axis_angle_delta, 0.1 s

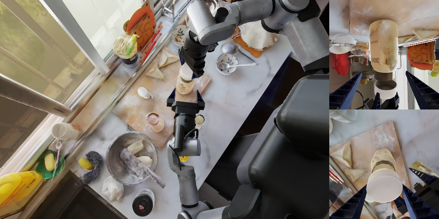R 415 -117 220, -3 5 -100, -94 35 5, 72. L 376 -59 150, 45 -80 -40, 87 49 0, 99. Camera 296 225 1039, 12 -17 -98, -81 -58 0

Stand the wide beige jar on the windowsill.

right position: 0.0 0.0 0.0; gripper: 3.1
left position: 0.8 -1.1 -0.6; gripper: 10.0
